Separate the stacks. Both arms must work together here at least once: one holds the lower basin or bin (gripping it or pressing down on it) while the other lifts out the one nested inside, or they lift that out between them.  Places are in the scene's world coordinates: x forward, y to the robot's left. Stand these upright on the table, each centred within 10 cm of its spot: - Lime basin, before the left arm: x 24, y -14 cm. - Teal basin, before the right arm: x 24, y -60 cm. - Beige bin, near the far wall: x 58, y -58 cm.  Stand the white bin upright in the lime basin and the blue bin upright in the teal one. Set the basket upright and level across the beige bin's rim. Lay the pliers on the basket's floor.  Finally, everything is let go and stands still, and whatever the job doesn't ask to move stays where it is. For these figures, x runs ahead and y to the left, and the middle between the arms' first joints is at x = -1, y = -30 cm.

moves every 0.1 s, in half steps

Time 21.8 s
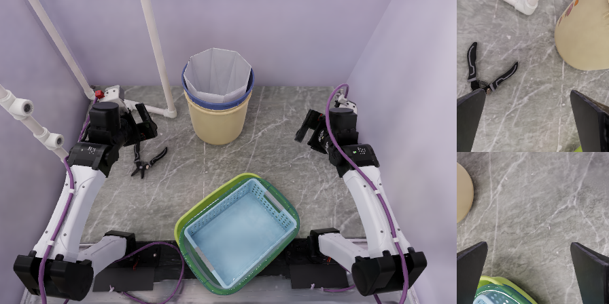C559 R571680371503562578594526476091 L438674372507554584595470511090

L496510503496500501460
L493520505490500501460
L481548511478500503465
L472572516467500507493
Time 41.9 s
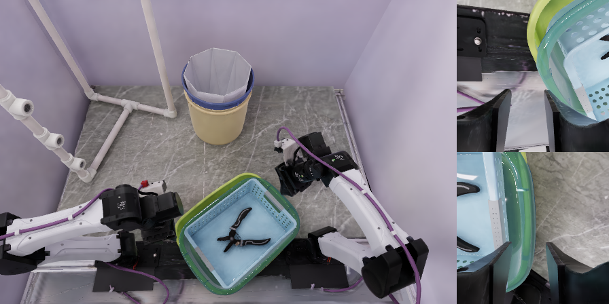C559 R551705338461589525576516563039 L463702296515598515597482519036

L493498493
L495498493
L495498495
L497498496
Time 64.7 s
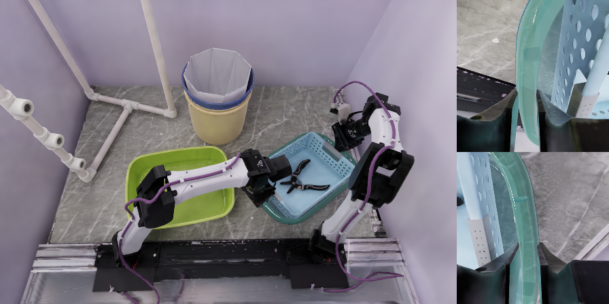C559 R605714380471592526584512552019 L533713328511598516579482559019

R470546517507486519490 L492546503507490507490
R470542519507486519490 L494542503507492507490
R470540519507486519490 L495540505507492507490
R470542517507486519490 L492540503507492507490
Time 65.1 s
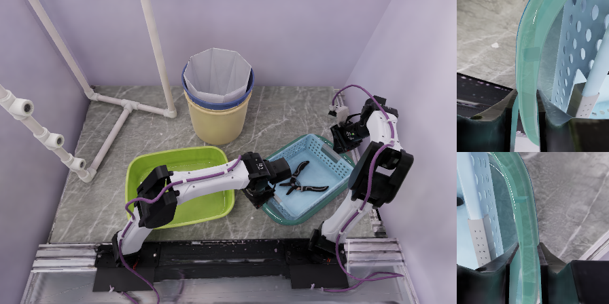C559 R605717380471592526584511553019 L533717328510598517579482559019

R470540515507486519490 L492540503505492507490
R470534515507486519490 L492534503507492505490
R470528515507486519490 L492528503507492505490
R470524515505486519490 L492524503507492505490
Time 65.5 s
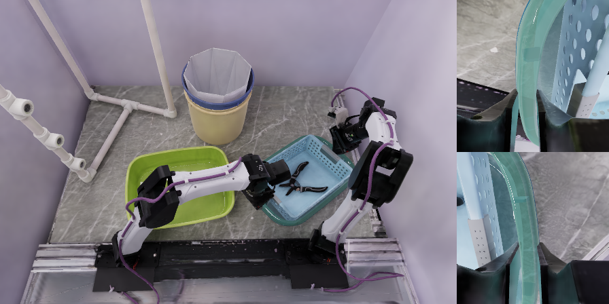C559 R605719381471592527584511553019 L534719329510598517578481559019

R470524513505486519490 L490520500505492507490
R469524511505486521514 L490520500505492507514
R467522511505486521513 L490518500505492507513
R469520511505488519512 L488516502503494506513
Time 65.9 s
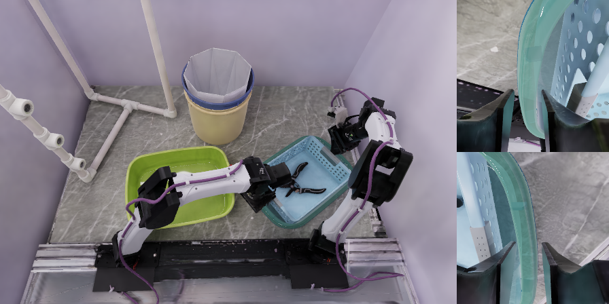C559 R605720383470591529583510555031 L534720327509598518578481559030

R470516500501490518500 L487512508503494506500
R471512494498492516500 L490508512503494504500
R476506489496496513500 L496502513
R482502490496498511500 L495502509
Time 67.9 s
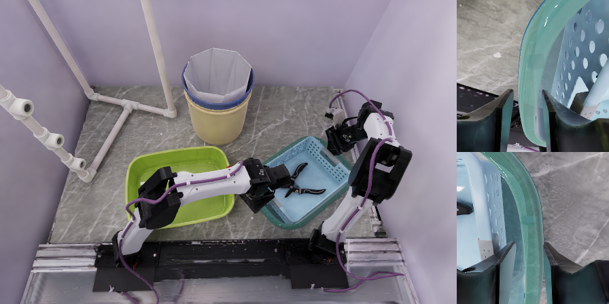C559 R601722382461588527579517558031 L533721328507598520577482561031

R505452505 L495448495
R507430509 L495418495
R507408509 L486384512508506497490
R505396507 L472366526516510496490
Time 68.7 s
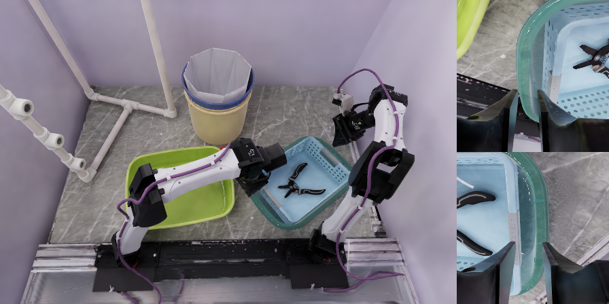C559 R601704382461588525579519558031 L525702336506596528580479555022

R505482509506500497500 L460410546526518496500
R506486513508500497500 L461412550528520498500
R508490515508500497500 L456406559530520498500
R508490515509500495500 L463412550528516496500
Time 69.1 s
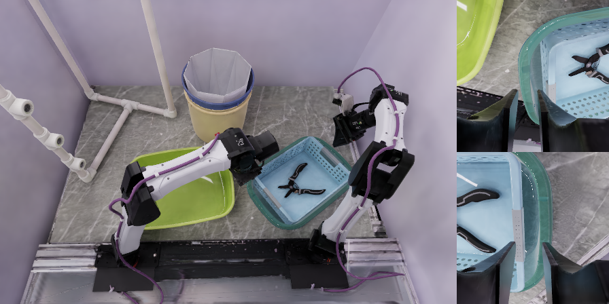C559 R601703381460589524579520558031 L519696343506594534585477548022

R509490517509500495500 L461404552530516496500
R509490517509500495500 L461402552530518496500
R508490515508500497500 L457398561532520497500
R508492513508500497500 L463410552528516496500
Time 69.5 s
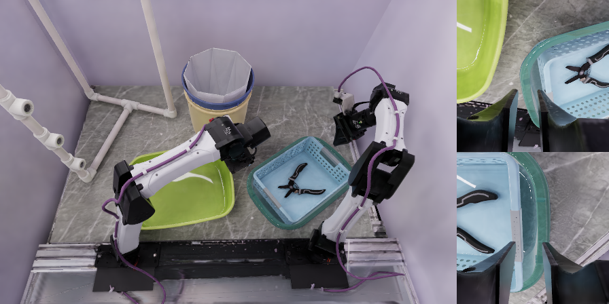C559 R602702382461588525579519558031 L514689350508591542588474541022

R505496507 L459408553530516498500
R503500504 L459408553532518497500
L455400561534520499500
L466408554532516495500
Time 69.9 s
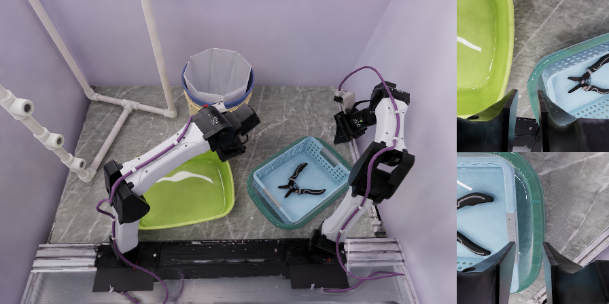C559 R602702384462588527579517558031 L507683358508588548591474533022

R499500496 L468402557534516495500
R499500496 L468402557536518495500
R499500496 L464396568538518494500
R499500496 L470404557535514493500
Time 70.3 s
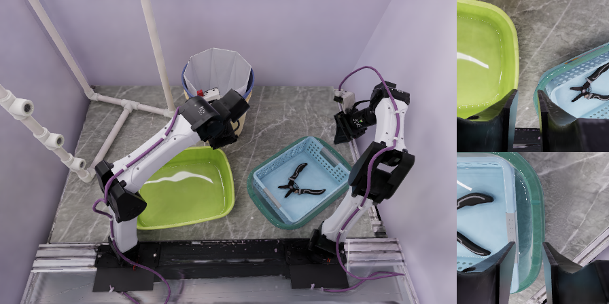C559 R602702384462588527580517558031 L501677365509584554593474525022

R499500496 L469398561537514492500
R499500496 L471396561538516494500
R499500496 L466390570542518496500
R497500496 L472400559538514494500
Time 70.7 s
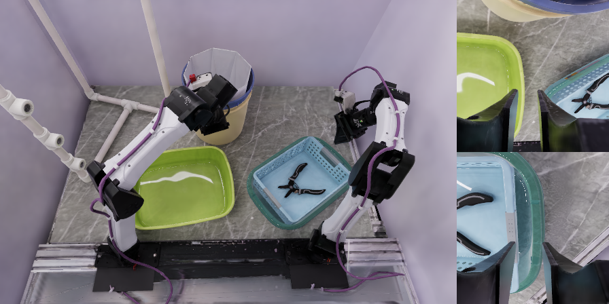C559 R602702384462588527580517558031 L495670374510578561595474518022

R497500496 L471406561536516497500
R497500496 L471402561538518496500
R497500496 L466394572542520496500
R497500496 L477406560538516494500
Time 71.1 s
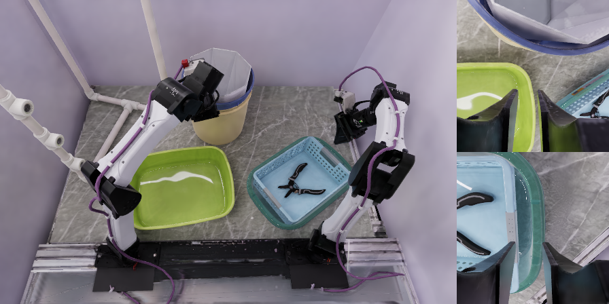C559 R602702383462588527580517558031 L488665383510573568597477511022

L479406560538518494500
L483400561540520494500
L476396572544522495500
L481406562540518494500
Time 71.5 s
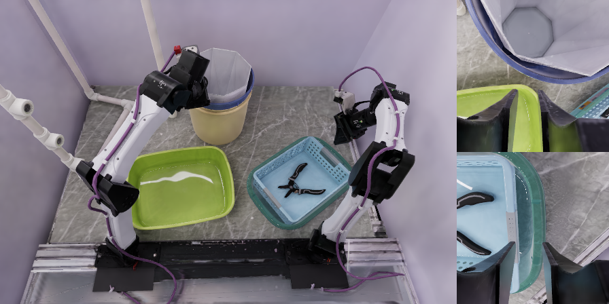C559 R602702383461588527580517558031 L482660391511567574598479504022

L484412567540518496500
L488412569540520498500
L482410582544522499500
L486418571540518496500
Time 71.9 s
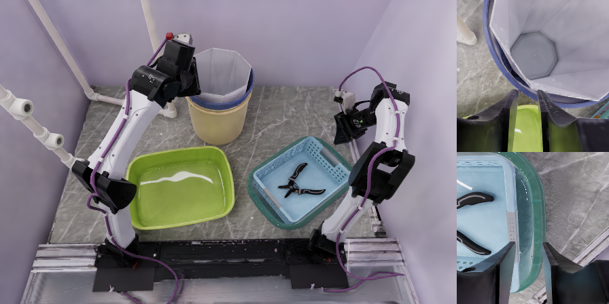C559 R602702383462588527580517558031 L476655400513559579598481497022

L487428577540518498500
L494432580540518500500
L490434593543520504500
L493442578537518503500
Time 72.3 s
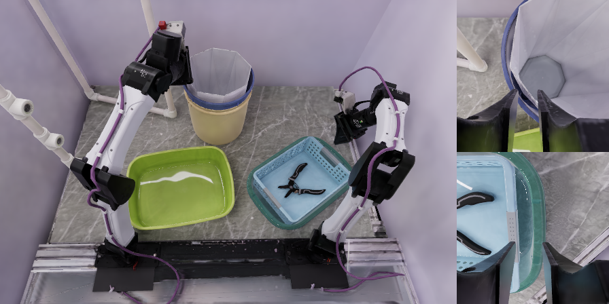C559 R602702383462588527580517558031 L471652410515551585599485492022

L492444582537516503500
L498438581539518502500
L499430585541518502500
L499430577538516500500
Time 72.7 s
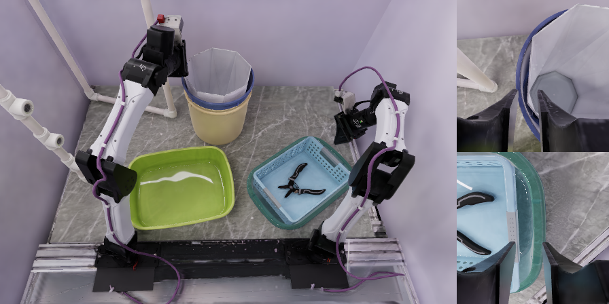C559 R602702383462588527580517558031 L467653421516546587599490487022

L507440564534512499500
L519448548530512496500
L528452538527510494500
L526454537525510494500
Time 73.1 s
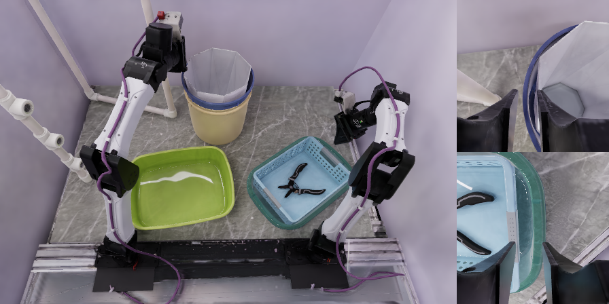C559 R602702383462588527580517558031 L467654427517543589598492485022

L525458533523508494500
L523460531521508495500
L524458527521508495500
L522456527521508493500
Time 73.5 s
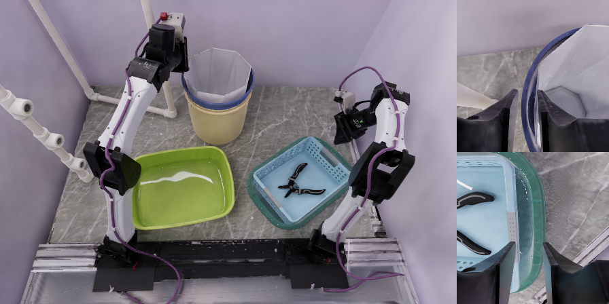C559 R602702383462588527580517558031 L468657430517543589598492485022

L522454527521508493500
L522450523521508493500
L521446519521508493500
L518444513521508495500
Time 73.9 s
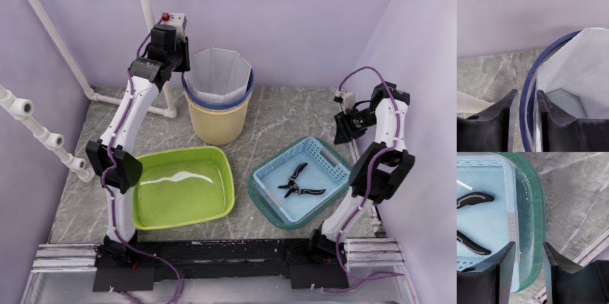C559 R602702383462588527580517558031 L468658431518542589598492484022

L518444511519508495500
L518444511519508495500
L516448510519506495500
L509462507516504496500
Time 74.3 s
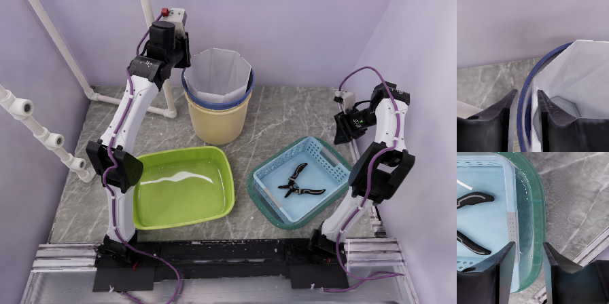C559 R602702383462588527580517558031 L470653433520536591598491482022

L505478503508502497500
L502490498
L499498494
L499498494
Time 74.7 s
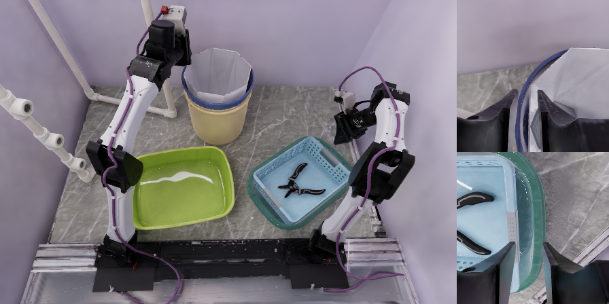C559 R602702383462588527580517558031 L470651434522534592598491480022

L497498496
L497498496
L497498496
L497498496
L497498496
L497498496
L497498496
L499498496
L502506490
L504514485
L504526483
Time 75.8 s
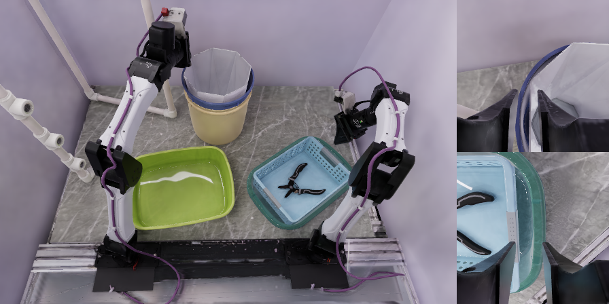C559 R602702383462588527580517558031 L470654432521536591598491481022

L506530487
L512528496508500499500
L514526502510500497500
L515522504510500497500
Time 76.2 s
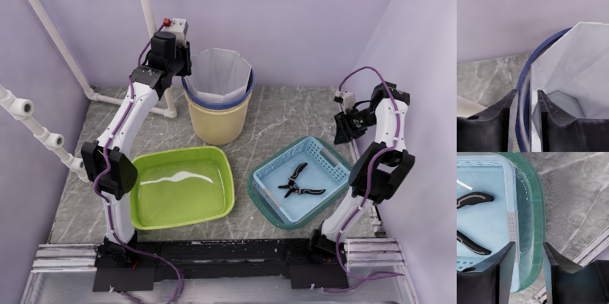C559 R602702383462588527580517558031 L470661431522538590598491480022

L513516504510500497500
L510502502510500497500
L508492501510500497500
L508492499508500499489
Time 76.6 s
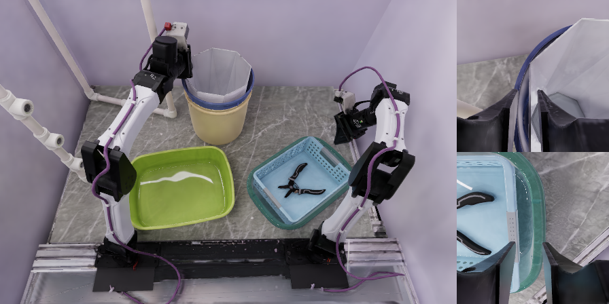C559 R602702383462588527580517558031 L471662431522536591598491480020

L508494499506500499489
L506496497504500499492
L508498497
L506498497
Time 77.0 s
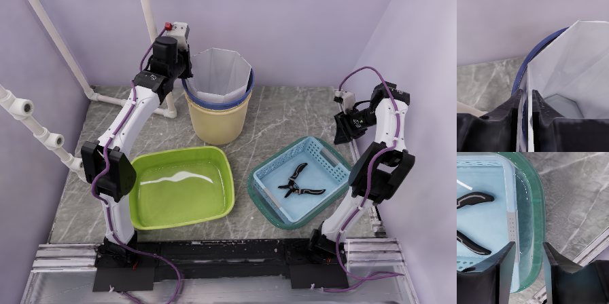C559 R602702383462588527580517558031 L472662431523534591597491479011

hold
hold
L496500503
L496502501500498500489
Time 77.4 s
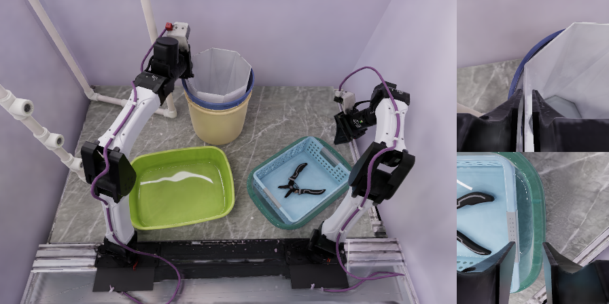C559 R602702383462588527580517558031 L472661431523533592597491479008

L496504501500498500489
L498504500498498500495
hold
L502494500
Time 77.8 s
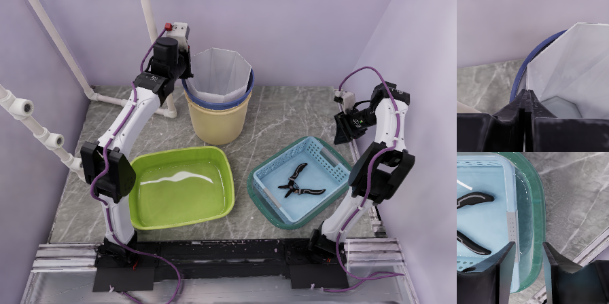C559 R602702383462588527580517558031 L471661431521533592598491480002

L502486500
L502468500
L502452500
L505446505
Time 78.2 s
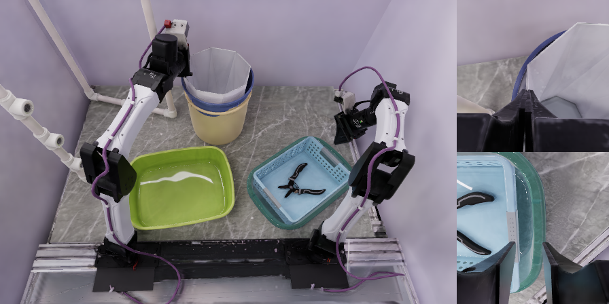C559 R602702383462588527580517558031 L471659430521536591598492481002

L507450509
L507464509505502495499
L507476509505502495499
L508480511505502495499
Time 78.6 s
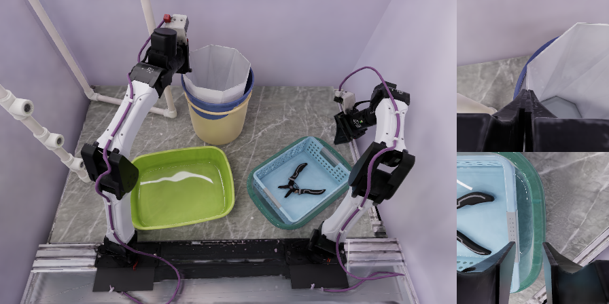C559 R602702383462588527580517558031 L470656430520537591598493481002

L508478513507502495499
L508478513507500495499
L508478513507500495499
L508478511507500495499
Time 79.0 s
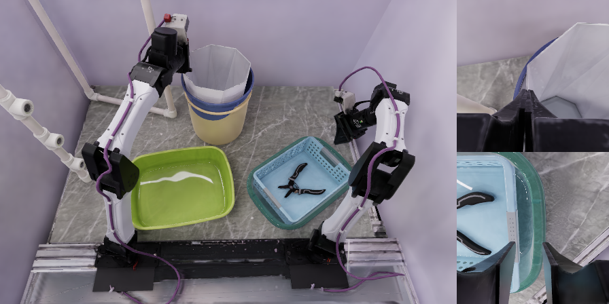C559 R602702383462588527580517558031 L471656430520537591598493481002

L507478509507500495499
L505482505505500495499
L505484503505500495499
L505490503
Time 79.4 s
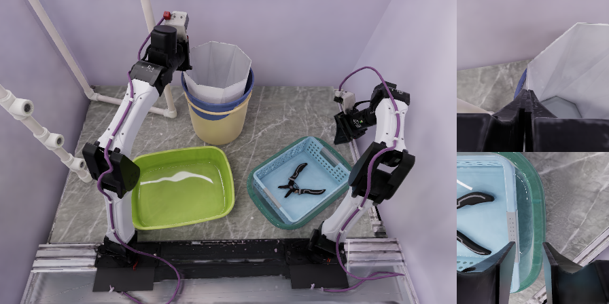C559 R602702383462588527580517558031 L471654431521535591598493481002

L505496503
L505496503
L505496503
hold
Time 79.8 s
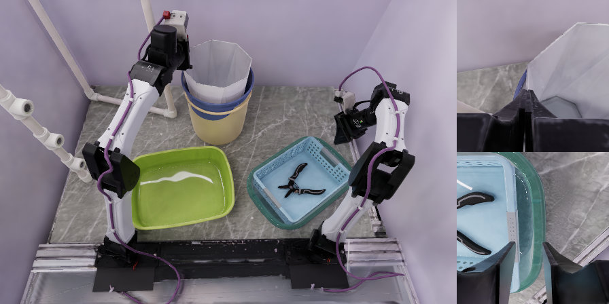C559 R602702383462588527580517558031 L471653431521533592598492481002

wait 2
L500504500
L500506498
L500506498
L500506498
L496492499
L492478499500500498499
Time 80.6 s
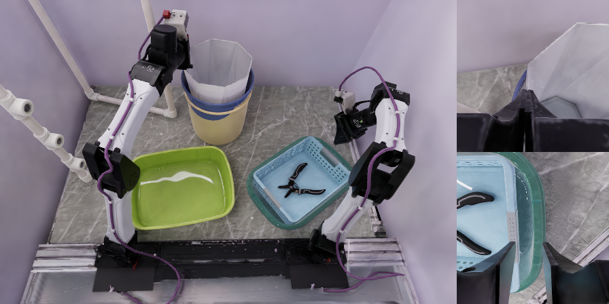C559 R602702383462588527580517558031 L472652431521533592598491481002

L485444494505500495499
L476412489509500493499
L470390476515502490499
L467380467518502487499
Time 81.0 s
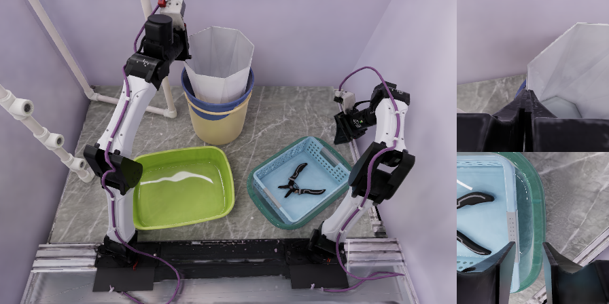C559 R602702383462588527580517558031 L471640431523525594597489479002

L461392455518502487499
L457388444520500487499
L453366430528502484499
L460376433526502486499
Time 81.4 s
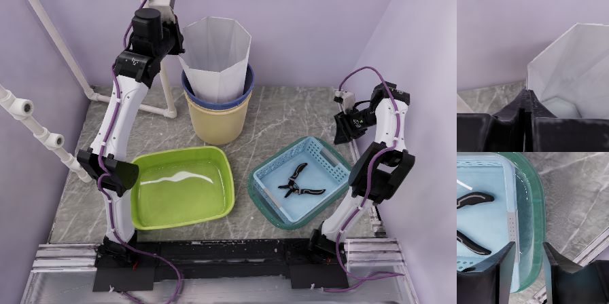C559 R602702383462588527580517558031 L468632427525519595596486478002

L458368434530504483499
L453370440532506481499
L445378444530508481499
L432382439529508479499
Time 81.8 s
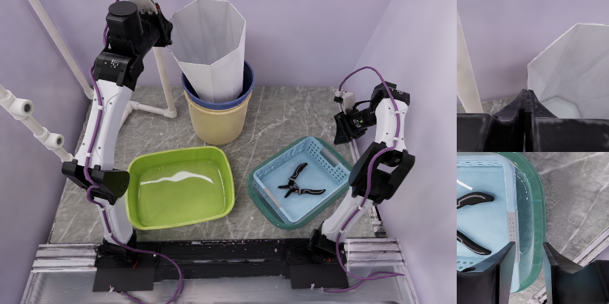C559 R602702383462588527580517558031 L462617421528507596595481473002

L429376432529510479499
L431374419529512479499
L436374410530514481499
L445388403524516484499
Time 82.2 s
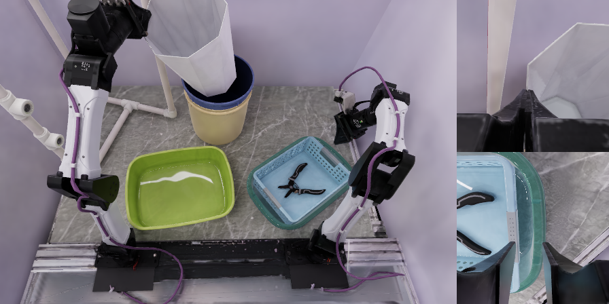C559 R602702383462588527580517558031 L450604414531495595592476469002

L450402398519518489499
L463426413513516492499
L466454410506516497499
L467474402500516502499
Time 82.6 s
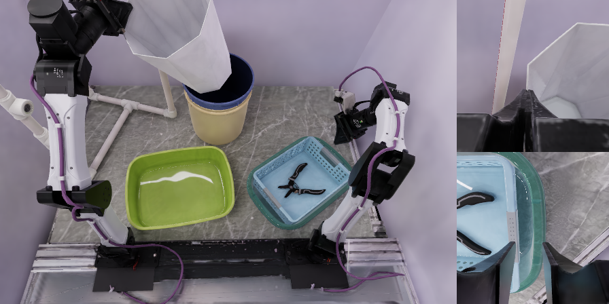C559 R602702383462588527580517558031 L443595405537487592589476461002

L470488407497514505499
L471508401489514508499
L476526405483514511499
L478546420477512511499
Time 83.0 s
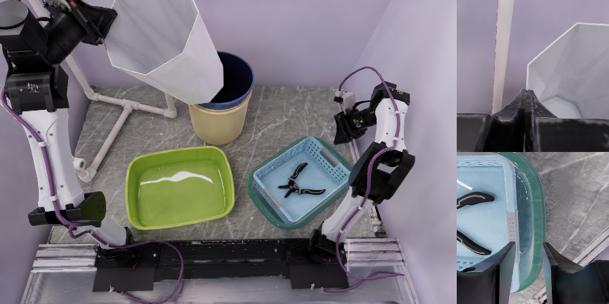C559 R602702383462588527580517558031 L439591391544487589586480454002

L474562423472512514499
L476570423468510517499
L480572432468510515499
L491586439466508517499
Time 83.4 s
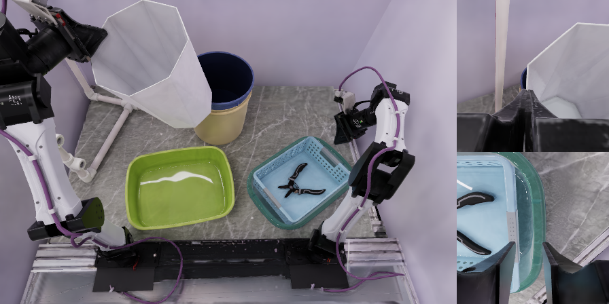C559 R602702383462588527580517558031 L435597382548498588586481452002

L503594439466510519499
L511602438469510521499
L513614439466510519499
L512626446466508517499
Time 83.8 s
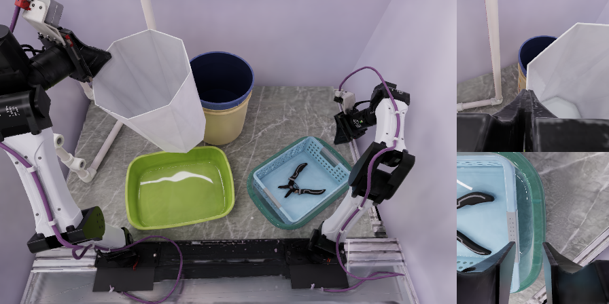C559 R602702383462588527580517558031 L436607374551511585586485450002

L511628452466508515499
L509608464472506512499
L513604466475504512499
L517604465479504511499
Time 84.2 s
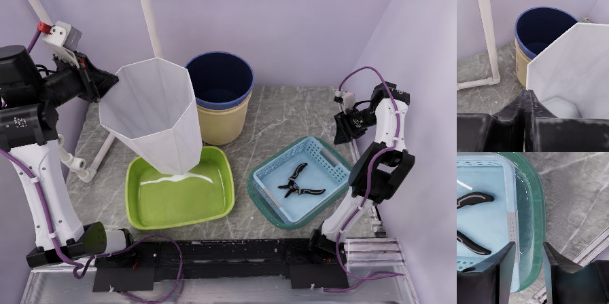C559 R602702383462588527580517558031 L438620370553521582585485450002

L519616463479502511499
L514590470485500510499
L513586478490498512499
L512588484494498511499
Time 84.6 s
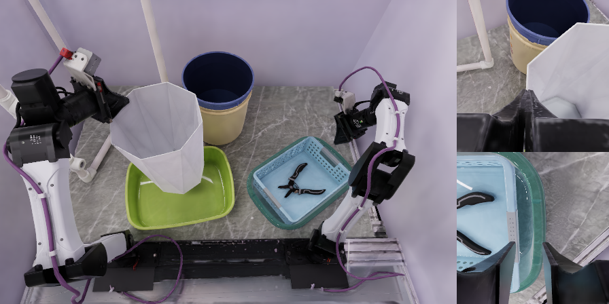C559 R602702383462588527580517558031 L441633365553528581585486449002

L514606486492498511499
L508584487491498509499
L503580493495496509499
L500580498497496509499
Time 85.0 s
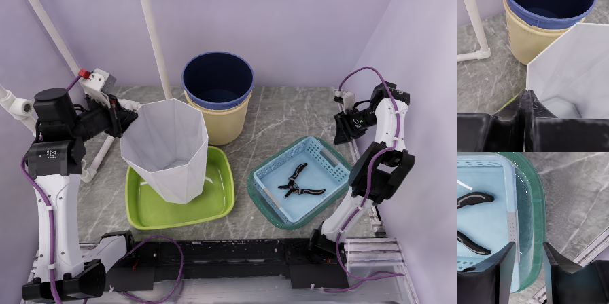C559 R602702383462588527580517558031 L444645363551530580586488450002

L498572498497496507499
L497572496495498505499
L496562501
L496566501
